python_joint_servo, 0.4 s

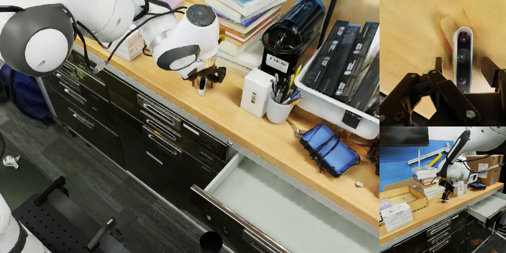R joints 3 27 -6 -108 27 150 122, 704 -5 361, 29 19 -94, 56 -83 0, 52. Camera 37 -542 1157, 48 43 -76, 66 -75 0
arm.servo_j([0.061, 0.479, -0.110, -1.878, 0.476, 2.609, 2.125])
arm.gripper.move(0.052)

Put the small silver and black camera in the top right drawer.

arm.servo_j([0.061, 0.474, -0.109, -1.881, 0.476, 2.606, 2.122])
arm.gripper.move(0.048)
